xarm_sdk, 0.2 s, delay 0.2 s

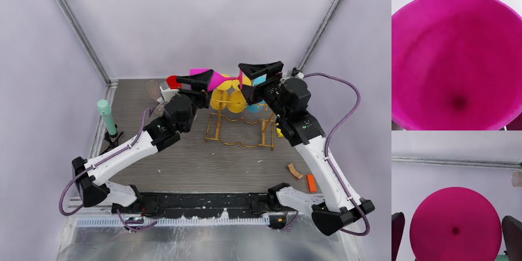R 323 -135 463, 92 38 -6, -2 -13 -99, 86. L 319 -21 449, 96 -28 0, 2 5 100, 76. Camera -162 11 973, 49 2 -87, -1 -100 -3
right.set_servo_cartesian([323.1, -134.5, 463.2, -93.7, -6.5, -67.2])
right.set_gripper_position(844)
left.set_servo_cartesian([319.2, -20.7, 448.7, 90.0, 3.2, 73.5])
left.set_gripper_position(747)

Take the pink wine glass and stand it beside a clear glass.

right.set_servo_cartesian([317.7, -156.2, 463.5, -93.9, -8.2, -66.3])
right.set_gripper_position(850)
left.set_servo_cartesian([322.7, 10.7, 443.9, 91.9, -1.2, 73.8])
left.set_gripper_position(599)
